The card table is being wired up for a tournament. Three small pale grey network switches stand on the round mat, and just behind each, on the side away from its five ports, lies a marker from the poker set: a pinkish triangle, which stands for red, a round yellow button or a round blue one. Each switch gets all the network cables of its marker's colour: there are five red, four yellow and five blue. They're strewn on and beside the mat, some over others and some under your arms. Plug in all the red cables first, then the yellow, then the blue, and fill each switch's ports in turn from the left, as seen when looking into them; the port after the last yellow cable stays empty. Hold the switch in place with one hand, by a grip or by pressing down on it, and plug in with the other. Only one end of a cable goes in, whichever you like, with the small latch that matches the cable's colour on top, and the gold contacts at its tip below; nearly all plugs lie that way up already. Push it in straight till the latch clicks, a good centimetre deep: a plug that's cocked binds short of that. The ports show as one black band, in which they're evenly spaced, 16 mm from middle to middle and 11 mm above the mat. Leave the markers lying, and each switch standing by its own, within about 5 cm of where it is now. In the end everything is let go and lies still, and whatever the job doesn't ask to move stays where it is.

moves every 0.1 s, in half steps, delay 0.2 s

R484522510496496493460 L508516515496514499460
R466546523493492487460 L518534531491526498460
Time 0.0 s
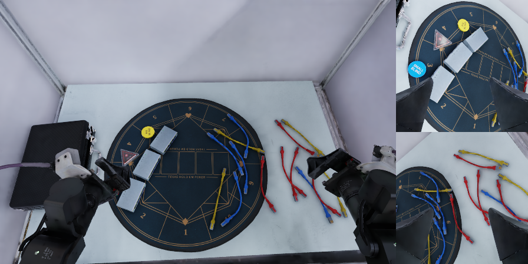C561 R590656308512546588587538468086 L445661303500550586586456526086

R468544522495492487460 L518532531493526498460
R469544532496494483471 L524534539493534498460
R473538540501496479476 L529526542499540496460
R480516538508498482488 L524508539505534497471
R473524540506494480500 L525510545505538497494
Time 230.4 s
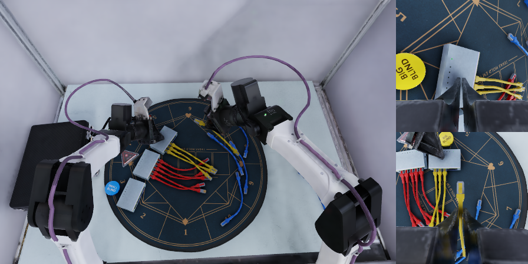C561 R509667346429560536548504588006 L471702351556564552582449474000

R476504477512506505495 L481568447468498512500
R478518503514508509495 L483568448468498512500
R476544510514510507495 L483568446468498512500
R483538508512510505495 L483568446468498512500
R475546514511508503495 L483568446468498512500
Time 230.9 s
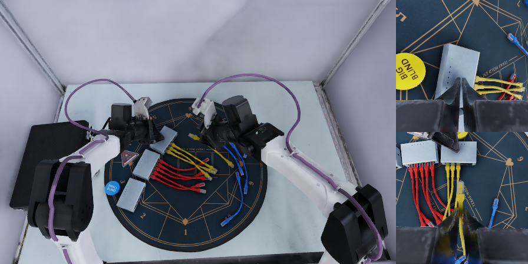C561 R504676337428560535546504589006 L471702351556564552582449474000

R473562523509508504495 L483568446468498512500
R474584527507508502495 L483568446468498512500
R482584519502508500495 L483568446468498512500
R481572517502508500495 L483568446468498512500
R479548517504508501495 L483568446468498512500
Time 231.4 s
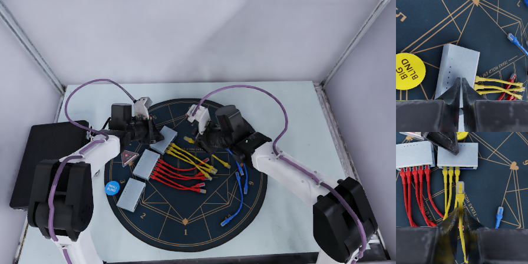C561 R500685339427558536546502589006 L471702351556564552582449474000

R478536520507508502495 L483568446468498514500
R479534517507508502495 L481568447468498512500
R481528517507508502495 L481568447468498512500
R484518518507508502495 L483568446468498512500
R486514518507508502495 L483568446468498512500
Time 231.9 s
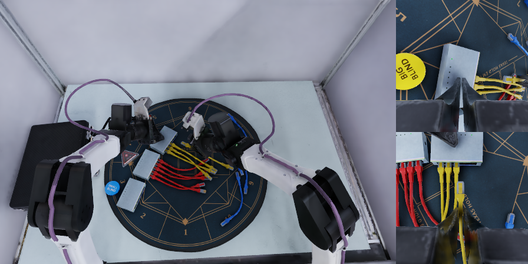C561 R497696340428560536546502589006 L471702351556564552582449474000

R486510518507508502495 L483568446468498512500
R486508518507508504495 L481568447468498514500
R484506518507506504495 L483568446468498512500
R484500518507506504495 L483568446468498512500
R488496517507506504494 L483568446468498512500
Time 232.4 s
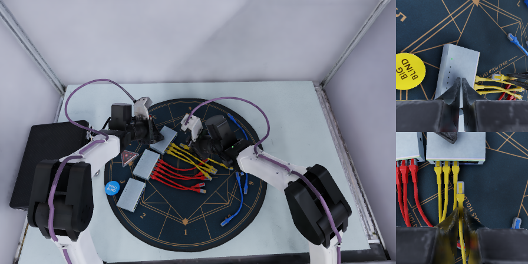C561 R495700340429560536547502588006 L471702351556564552582449474000

R487490515507506504494 L481568447468498512500
R489486515507506504494 L483568446468498512500
R489486515507506504494 L483568446468498512500
R489486515507506504494 L483568446468498512500
R491488513507506502494 L483568446468498512500
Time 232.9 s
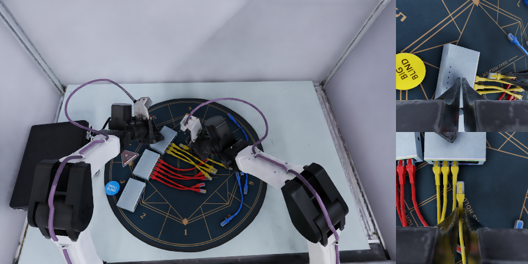C561 R495701341429560536547502588006 L471702351556564552582449474000

R494492510505504503494 L483568446468498512500
R498498507 L483568446468498512500
R501500504 L483570446468498512500
R502502501 L483568446468498512500
R504504499 L483568446468498514500
